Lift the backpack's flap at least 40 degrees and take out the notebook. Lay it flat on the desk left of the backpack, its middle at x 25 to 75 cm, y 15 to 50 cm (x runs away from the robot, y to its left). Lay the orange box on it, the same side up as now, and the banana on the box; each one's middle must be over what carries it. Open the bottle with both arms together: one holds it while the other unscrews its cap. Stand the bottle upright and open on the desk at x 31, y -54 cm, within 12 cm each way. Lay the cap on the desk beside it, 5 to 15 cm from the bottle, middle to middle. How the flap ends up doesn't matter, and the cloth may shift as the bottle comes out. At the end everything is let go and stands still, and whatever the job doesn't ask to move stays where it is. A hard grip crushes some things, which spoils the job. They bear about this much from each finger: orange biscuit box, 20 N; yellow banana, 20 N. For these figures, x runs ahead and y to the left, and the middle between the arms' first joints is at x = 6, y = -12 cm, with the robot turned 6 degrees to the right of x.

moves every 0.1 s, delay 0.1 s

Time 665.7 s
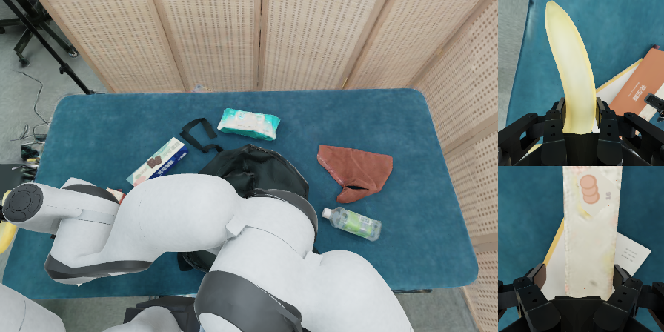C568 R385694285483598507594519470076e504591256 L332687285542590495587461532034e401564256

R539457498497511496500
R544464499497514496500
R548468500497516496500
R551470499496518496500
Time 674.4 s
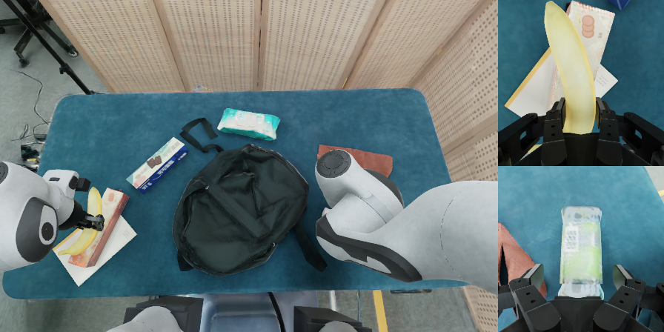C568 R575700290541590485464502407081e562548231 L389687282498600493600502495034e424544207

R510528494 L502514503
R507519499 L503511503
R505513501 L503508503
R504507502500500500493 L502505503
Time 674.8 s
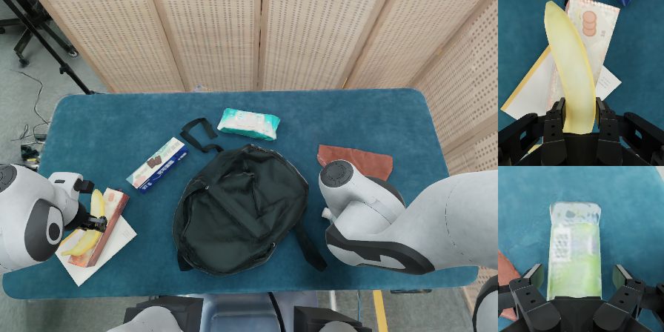C568 R577708287540590484463500407081e567552238 L389691282498600492600502494034e423544212

R503503502500499500493 L502503503
R502501502500500500494 L502501503
R502500502 L502501503
R502500501500500500460 L502501503501500498511
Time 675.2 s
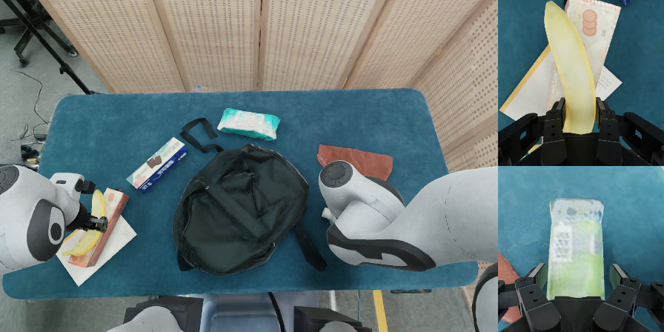C568 R578709288540590484463500407073e568552240 L389692282498600492600501494034e423544214

R502500501500500500460 L502501503501500499511
R502500500500500500460 L502501502500500499523
R502500500500500500460 L501500501500500500515
R501500500500500500460 L500500500500500500513
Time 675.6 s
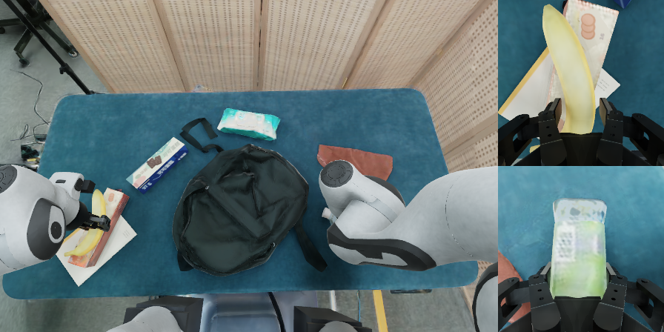C568 R578709288540590484463500407054e568553240 L389692283499600493600500494052e422544214

R501500500500500500460
R501500499500500500460 L500495499
L500491499
R501497499 L500478499
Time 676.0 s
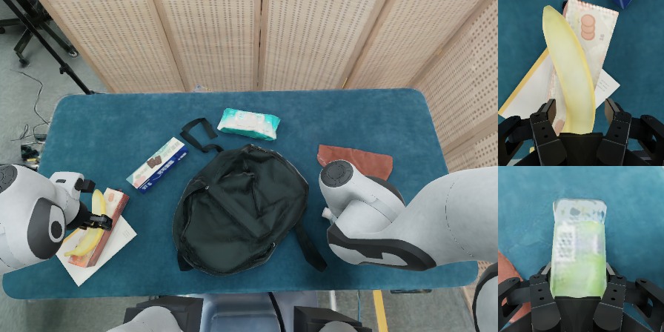C568 R578709288540590484463500407053e568552240 L389692283499600493600500495060e422544214

R501494499 L501467498
R501483499 L509457499500502500500
R501472499 L516452499501503500500
R500465499500499501490 L528457499502505501500
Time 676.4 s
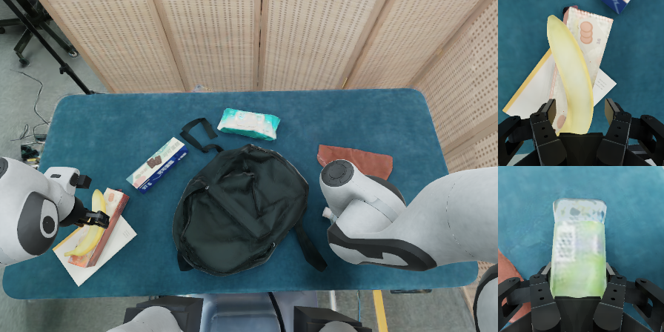C568 R578708288540590484462500407053e568552239 L390686284500600493600499493060e423544208

R500461497500498501490 L537464498502507501500
R501462493500497501490 L543471497502507501500
R501468490500496504490 L548477496501507501500
R502475489500495507490 L551480496501507501500
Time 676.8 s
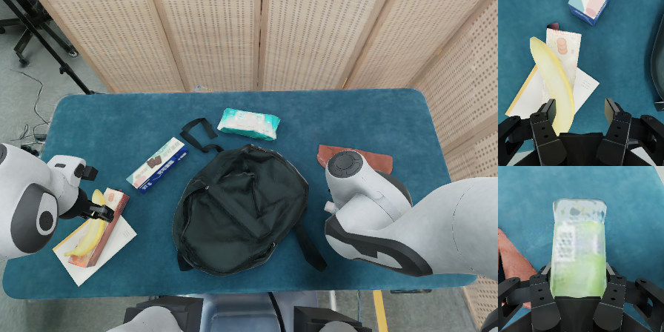C568 R578700291538591485463501407053e564549232 L399676287500600495599499484060e425546196

R501480490501495510490 L551481496501506500500
R501485491501496508490 L539485494501504500500
R501488493502495509490 L538485494501504501500
R500490494502494511490 L539485494501504501500
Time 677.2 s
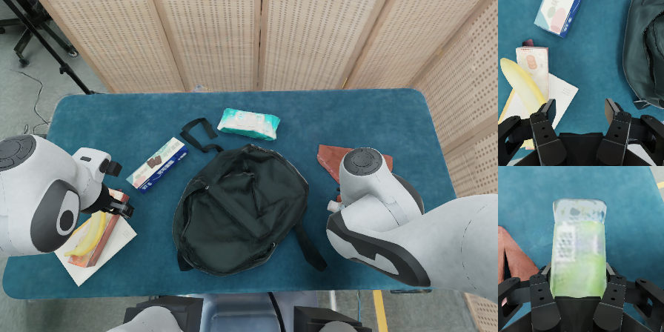C568 R578696290531594487465498406053e561546225 L413672290500600496597499474060e425547191

R500491495503494513490 L544483495501505501500
R501491494502495511490 L535486494501503501500
R502491495503495511490 L535486494501504501500
R501491495503494512490 L536485495501504501500
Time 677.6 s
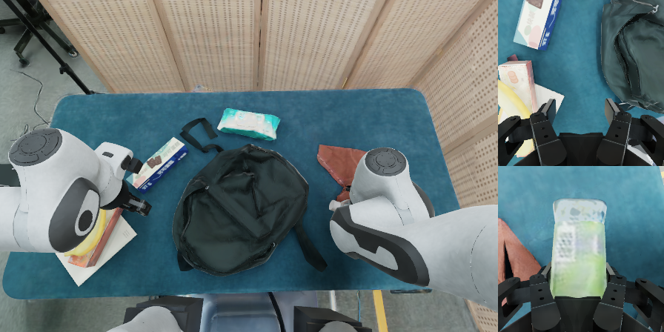C568 R578695291520597489469496405053e560546223 L425668292500600498594499467060e423548188

R500491496504493513490 L541483496501505501500
R499492496503494510490 L532485495501503501500
R498491496504494510490 L532484496501504501500
R496491496504494511490 L534483497501505501500
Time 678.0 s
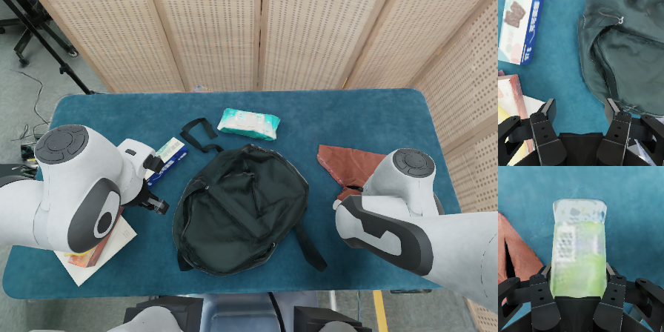C568 R580694291509599491473494404053e560545221 L437666293501600500591499459060e422548187

R496491497504493513490 L539482498501506501500
R496491497504494510490 L531484497501504501500
R496491497504494511490 L532485496501505500500
R495491497503493512490 L534487494501507499500
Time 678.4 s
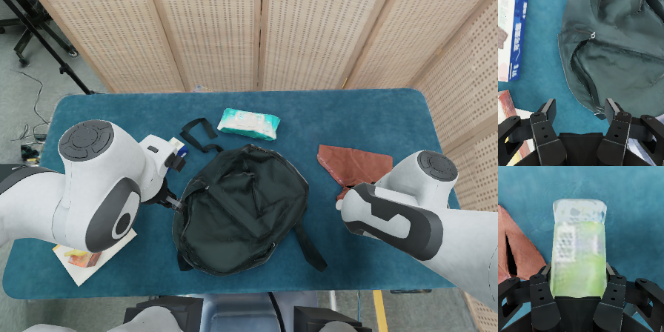C568 R580694291498600494478494403053e561545220 L448662294503600502587498451060e420548188

R495490498503493514490 L539487494502509498500
R495490499503494512490 L531489494502507499500
R494489501503494512490 L532489495503509498500
R493489501503494514490 L534490496503510496500
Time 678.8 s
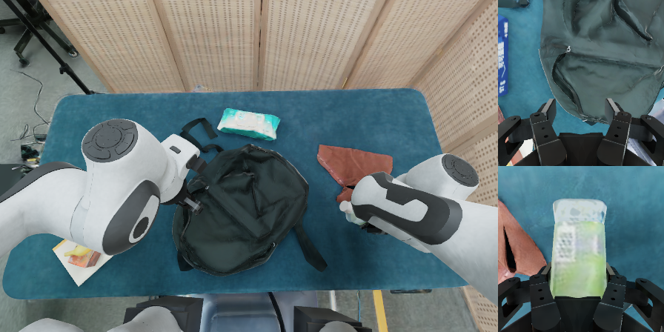C568 R581693290488599496482493402053e561545220 L460660294506600503582497443060e418548189

R492489502504493515490 L540490496504512495500
R492490503504494513490 L532492497503510497500
R492491504504494513490 L533492498504511497500
R492492504504494515490 L536492499504512496500
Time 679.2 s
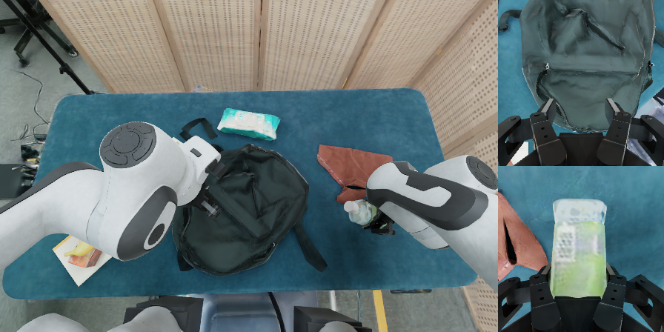C568 R581691290477597497487494401053e563545220 L472657293511599505575494434060e416548191

R492492504504493516490 L541492499504513496500
R494494505504494514490 L533494499503510497500
R495494506504495514490 L534495500503510497500
R494494506504494515490 L537494500503511496500
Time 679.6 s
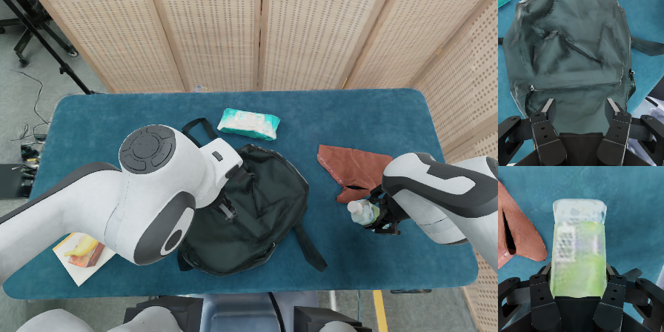C568 R581690290468595497492494401053e564545220 L482655292517598506567493426060e416548194

R494493506505494517490 L542493500504513496500
R495494506505495514490 L534495500503510497500
R495494507505495514490 L535495500503511497500
R494493507505495515490 L538494501503512496500
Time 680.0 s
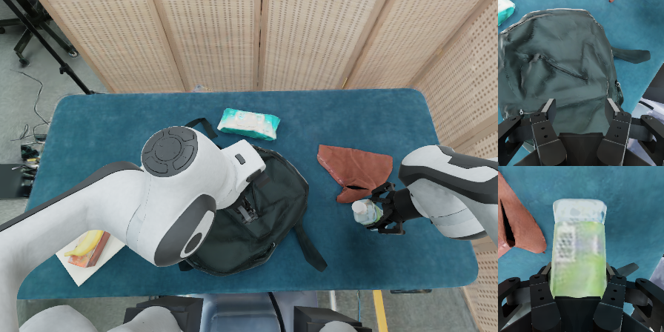C568 R581689290456590496497495400053e567546223 L495653292523597507556493418060e417546199

R494492508505495516490 L543493501504513496500
R495493508505496514490 L534494501503510497500
R495494508505497511490 L536494501503511497500
R494494508505497510490 L539494501504512496500
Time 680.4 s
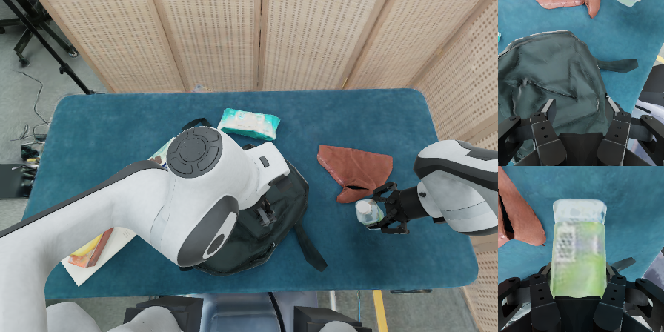C568 R581688291447585495501495400053e570547226 L507652292528596507545493411060e419545204

R492494507505497509490 L544492501504514495500
R493494507505498508490 L535494501503511496500
R493494507505498507490 L536494502503511496500
R493494506504499506490 L538493503503512495500
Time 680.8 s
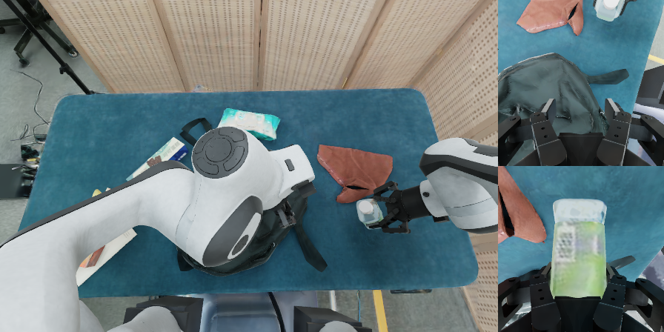C568 R581688291443582495503496400053e572548228 L519650291534594507533495406060e423544209

R493494506504499505490 L544492502504513495500
R493493506504499505490 L535493502503510496500
R495494505504499503490 L537493502503511496500
R497496503503500502490 L540492502503512495500
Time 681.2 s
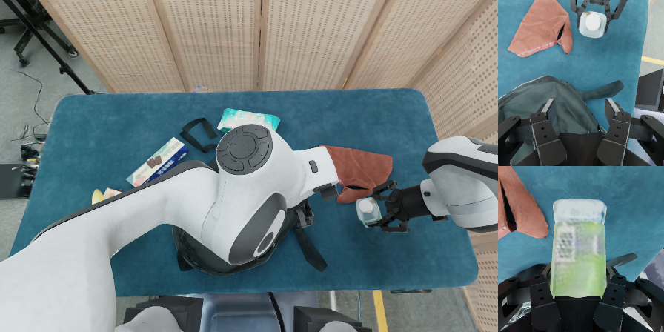C568 R580687292440580496504498400053e572548228 L531649291539592505522496402060e429544214

R498498501 L544491502504513494500
L540493502503511495500
L534495502503509497500
L531501504502506498500
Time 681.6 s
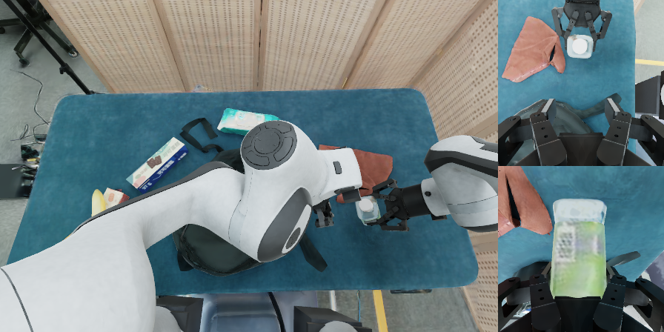C568 R580687293439579498504500400053e572548228 L543647290544590503510498400060e435544218

L531505504502504498500
L531510504501503499500
L532514504
L532515504
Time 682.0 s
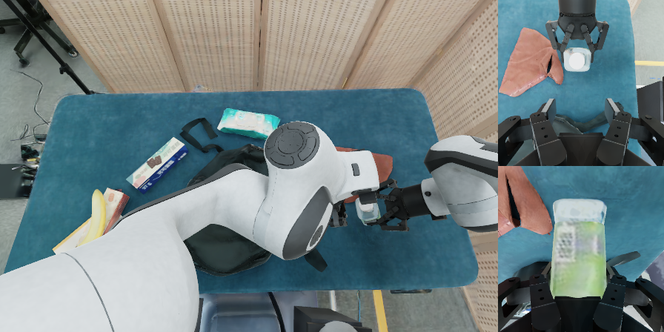C568 R580687293439579498504500400053e572548228 L551650291545589502505499400060e442545222

L531513504
L525508503
L522505502
L519503502
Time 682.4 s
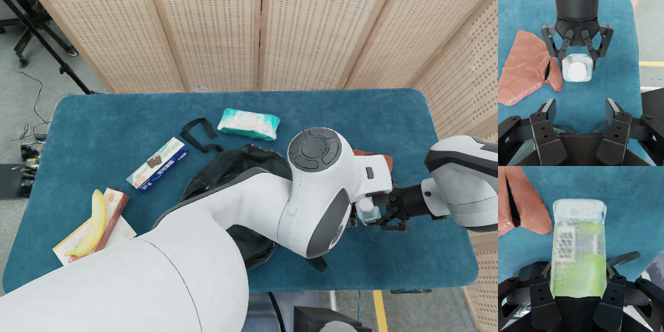C568 R580687293439579498504500400053e572548228 L558656291545590502505499400060e451546225

L517501501
L515500501
L514499501
L513498501
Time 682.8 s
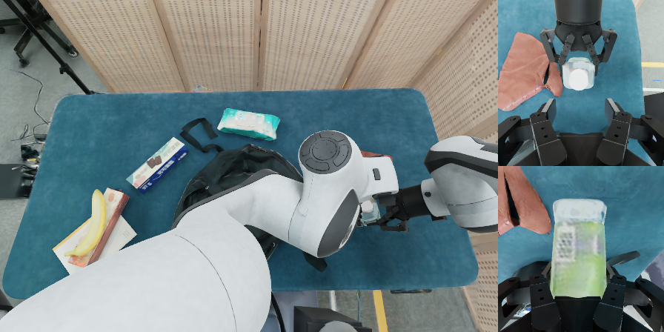C568 R579687292439579498504500400053e572548228 L562658292544590502505499400060e455548226

L513498500
L513498500
L511497500
L509495500
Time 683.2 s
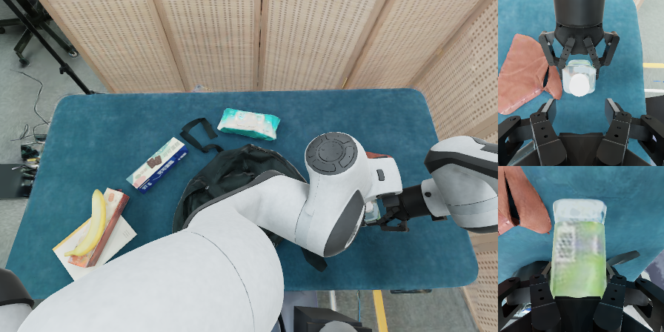C568 R579687292439579498504500400053e572548228 L565660292544590502505499400060e458549227

L506494500
L505492500
L504492499
L504492499
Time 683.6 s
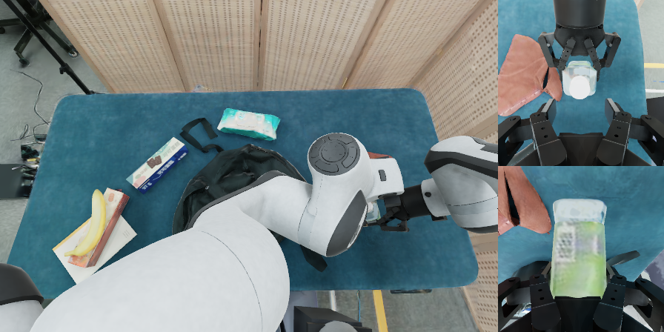C568 R579687292439579498504500400053e572548228 L565661292544590502505500400060e459549228

L503493499
L501494499
L499496500
L498497500
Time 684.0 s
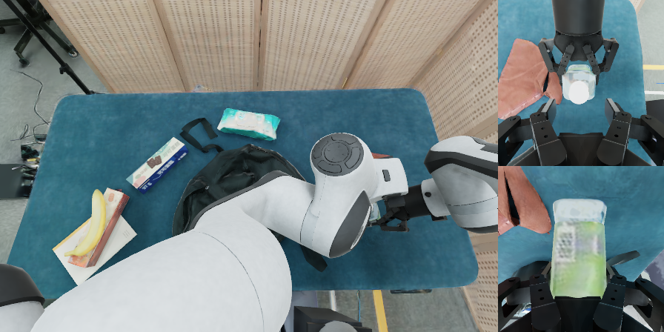C568 R579687292439579498504501400053e572548228 L567659292545589502504500400060e459549228

L497498500
L497498500
L498498499
L498499498
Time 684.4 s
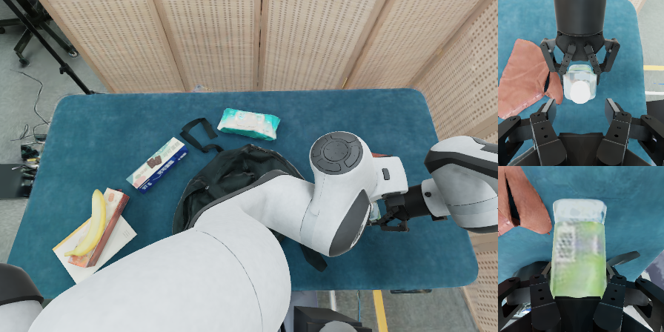C568 R579687292439579498504501400053e572548228 L567659293546589502505500400060e459549228

L498499498
L498500498
L497501498
L497501498
L497501498
L498501499
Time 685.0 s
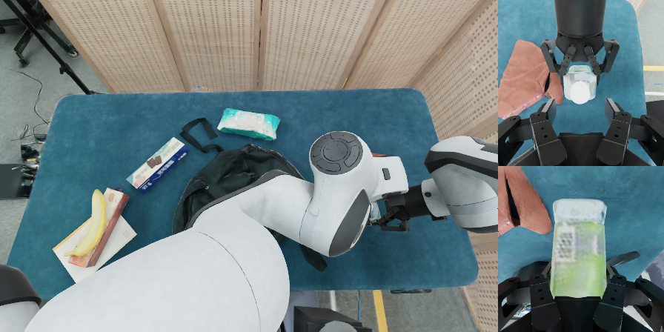C568 R579687292439579498504501400053e572548228 L567658292546589502505500400060e458549228

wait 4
L503503500
L506505500
L511511500501500500500
L516517501
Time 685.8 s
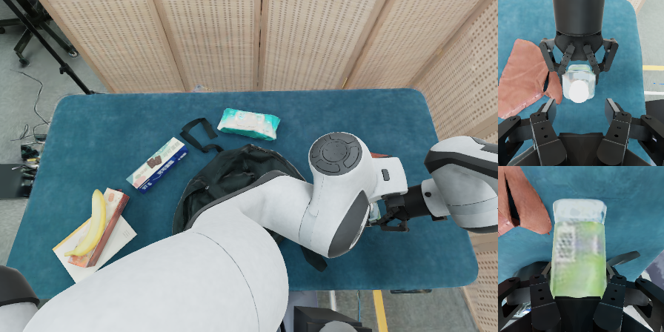C568 R579687292439579498504500400053e572548228 L567659292546589502504500400060e458549227

L518522502501499499491
L520525506501499499491
L520524508502499499493
L519521510
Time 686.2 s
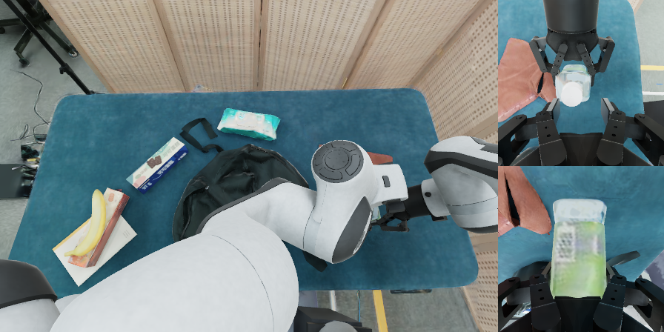C568 R579687292439579498504500400053e572548228 L568663290546589501504499400051e461550228

L517515511
L516511511
L514508510
L514507510
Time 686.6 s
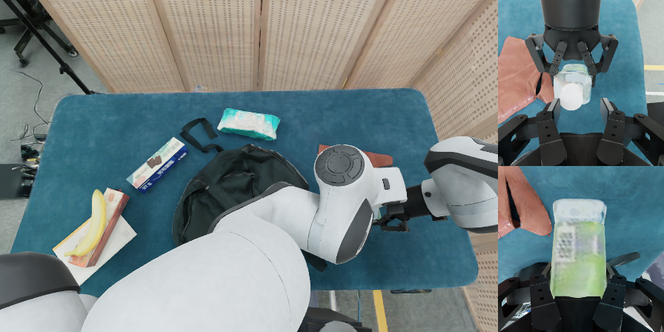C568 R580687292440580498504500400053e572548228 L570666290545589501504499400050e463551229

L513506510
L513506510
L513507510502499499495
L514507509502499499495
L513507508502499499460
L511505505501500500460
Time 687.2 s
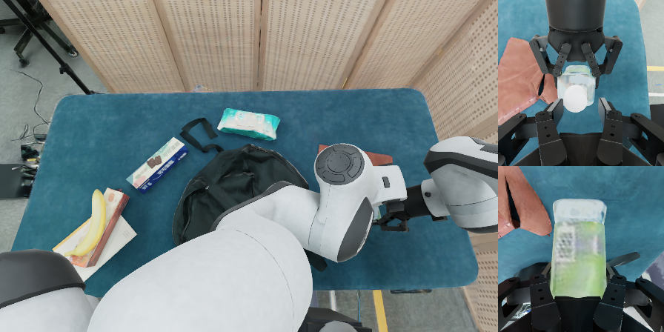C568 R580687292440580498504500400053e572548228 L571666292546589502505500400043e464552230

L507504501491483500460
R499498501 L503501497481465500469
R498497500 L501500496473450499469
R497497500 L501500496470443499469
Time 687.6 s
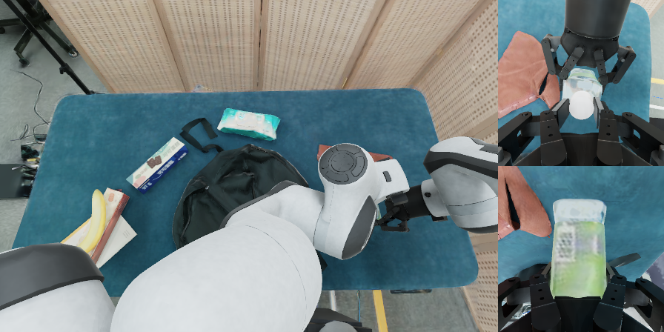C568 R580688293440580498503500400053e572548228 L573668293546589504524491403031e467553231

R497497500 L501500496468441499490
R497497500 L501500496468440500490
R497497499 L501499496467439500490
R497497499 L502499495467439500490
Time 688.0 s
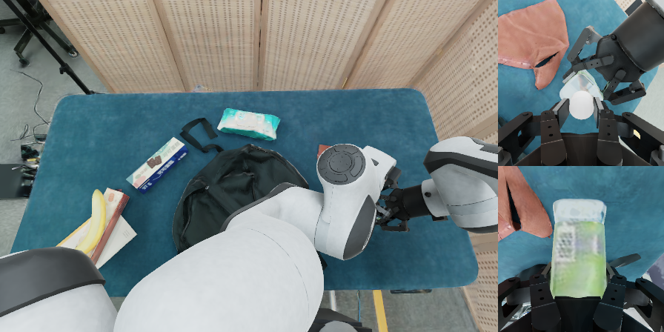C568 R580688293440580498503500400053e572548228 L572668293546589504571465439031e467553230

R496497499 L502499495467439499490
R496497499 L502499496467439499490
R495496499 L502500495466439499490
R493495498 L502500495466438500490
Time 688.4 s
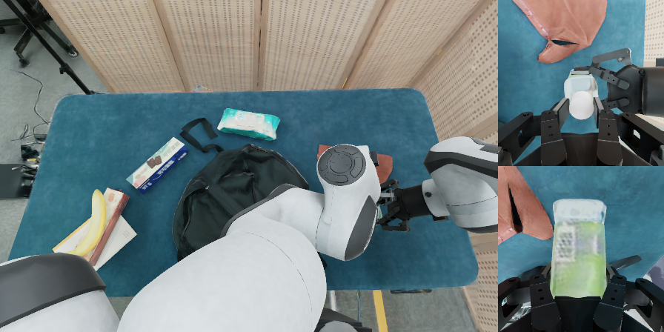C568 R581688293441581499503501400053e572549228 L572668293546589504589454503031e468553229

R492494498499498502490 L502501495466438500490
R492494497499498502490 L502501495466438500490
R492494497499498502490 L502501495475456500490
R492494497499498502490 L502501495485474500490
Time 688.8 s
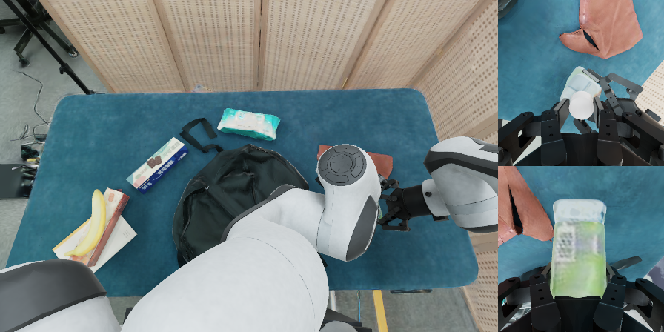C568 R582688293441581499503500400053e573549229 L572668292546589504566463565031e468553228

R492494497499498502490 L501500496491487501490
R492494497499498502490 L500498496494493501490
R492494497499498502490 L498494496496495501490
R492494497499498502490 L496490496496496501490
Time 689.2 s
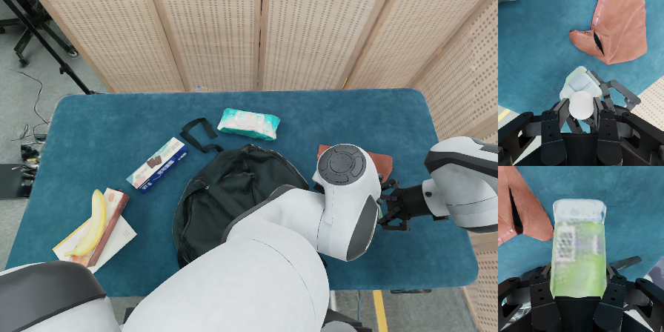C568 R581688293441581499503500400053e573549229 L572668292546589503556468576031e468553228

R492494497499498502490 L493484495497497501490
R492494497499498502490 L489478495497497501490
R492494497499498502490 L488476495497498501490
R493495496 L487475494498498501490
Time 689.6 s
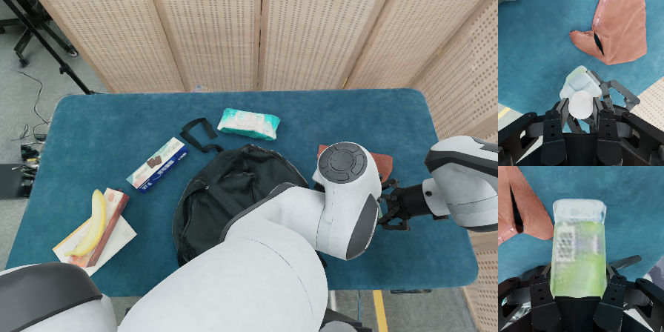C568 R581688294440580499503501400053e573549229 L571666292546589503555469577030e468553228

R493496495 L488478494
R494498495 L489481493498498500490
R494499495 L490484493498498500490
R495500495 L491485493498498500490
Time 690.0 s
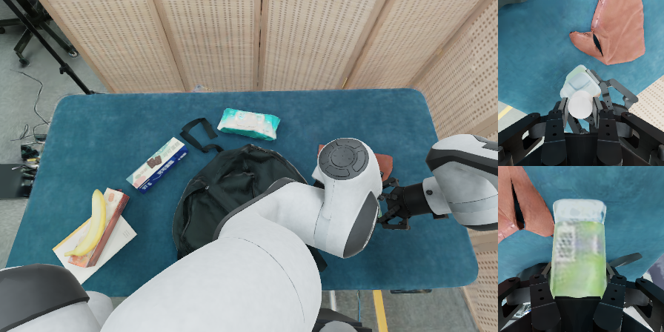C568 R581687294440580498503501400053e573549229 L571664293545589503555469577030e466552227

R495500495 L491485493498498500490
R496500495 L491485493498498500490
R496500495 L492484493498498500490
R497500495 L492484493498498500490
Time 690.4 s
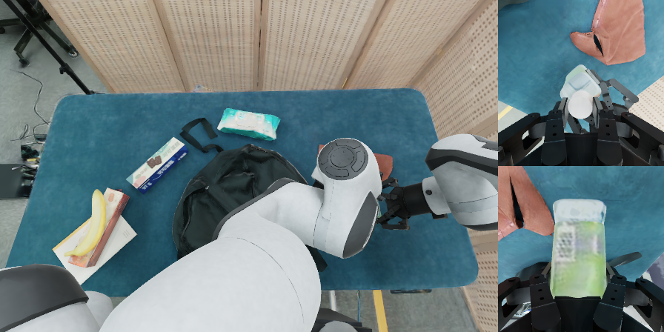C568 R580687294439579498504500400053e572549229 L570664292545589503555470578030e466552227

R497500495 L492485494
R499501496 L494488495
R500501497 L496493496
R504499500 L494503496
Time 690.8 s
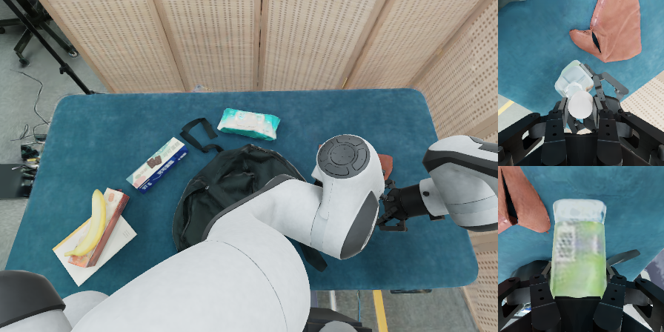C568 R578687292438579496505499400053e572549228 L570659292546589503553469579030e462550226

R508498503 L493509497
R508498503 L495510499
R508499502 L498507500
R507500501 L501503502
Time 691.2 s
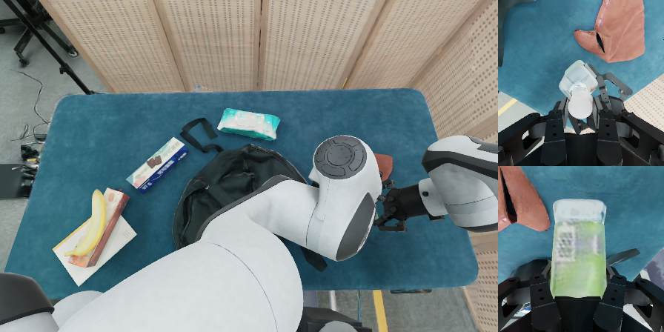C568 R578687292439579497505500400053e572548228 L568660290545589502554471579030e461549226

R505501501 L503501502
R503502500 L503501502
R502501501 L503501502
L503501502
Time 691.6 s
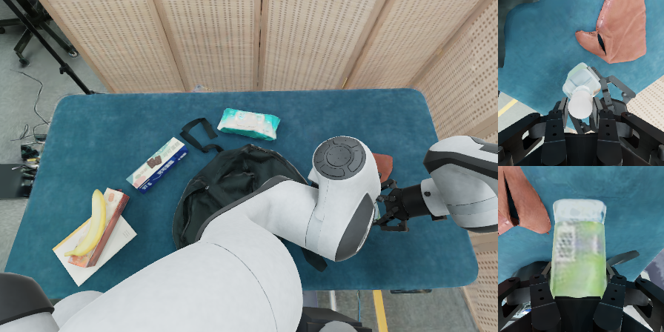C568 R579686292440580497504500400053e572548227 L568660290545589502554471579030e461549226

L503501502
L503501502
L503501502
L503500502
L502500502
L502500502
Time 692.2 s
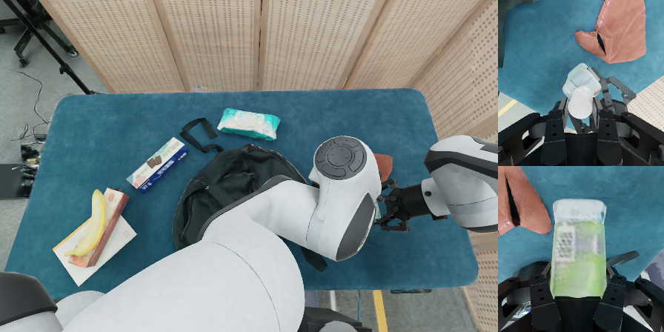C568 R580686292440580497504500400053e572548227 L568661290545589502554471579030e461550226

hold
hold
hold
hold
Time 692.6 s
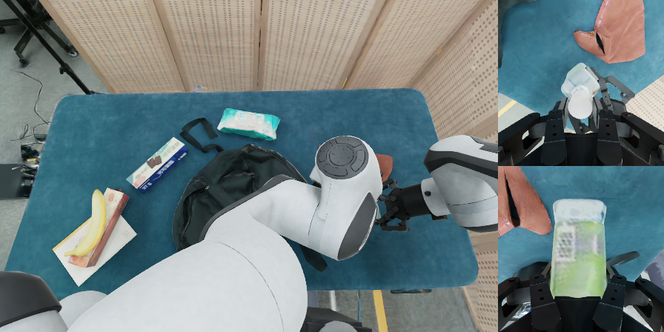C568 R580687293440580497504500400053e572548228 L569661291545589502554471579030e462550226

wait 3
R502500497501500503490 L498499500
R504501495501501505490 L497499500
R510502490501503511490 L495498500
R516504486502504516490 L493498500
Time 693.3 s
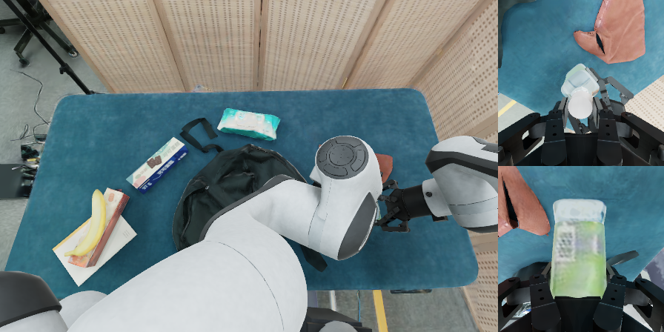C568 R580687292438578497503499400053e573549228 L569661291545589502554471579030e462550226

R521505484503505520490 L491499499500500501490
R523507484504506522490 L490500498500501502490
R523507486504507523490 L491508495500502508490
R522508489505508524490 L492516493499502514490
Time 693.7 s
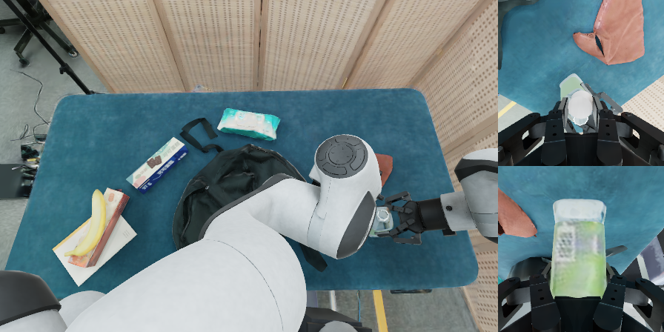C568 R587688284425567499499497400053e581552232 L568661291544590502555471578030e462550226

R519508492505507522490 L495525492499502520490
R518509494505507521490 L501530493500503523490
R512510500505505516490 L507534494500503525490
R508511505505504511490 L510537495501503526490
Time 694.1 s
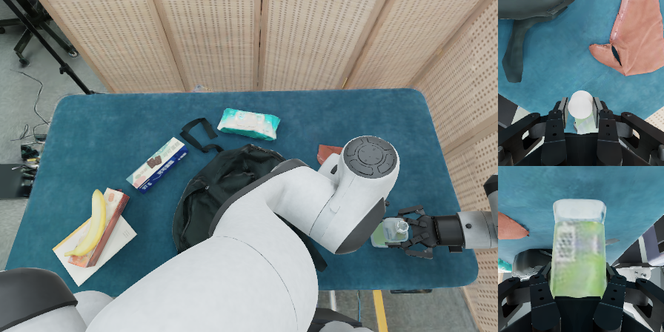C568 R593690278414550504494497400053e592559237 L565667288526596499563483576030e466552227

R503511509505503507490 L511542497502502523490
R499509511505502504490 L512546499502501519490
R498505511504502503490 L509536502502500513490
R497502510504502502490 L507537503502499508490
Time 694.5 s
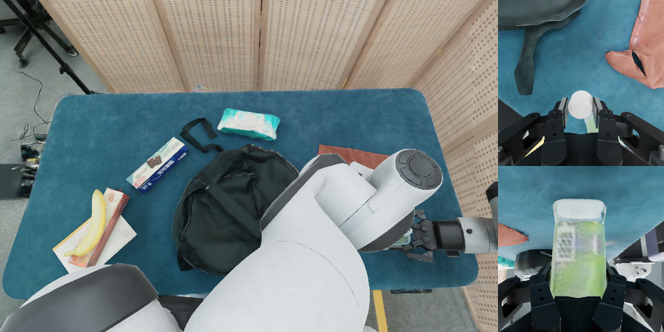C568 R595694277411545505492496400053e598564240 L567679286505600498568498573030e478559228

R497501510505502502490 L506538503501499505490
R497500510505502502490 L506537501
R497500510505502502490 L508540500
R497500510504502502490 L510540500
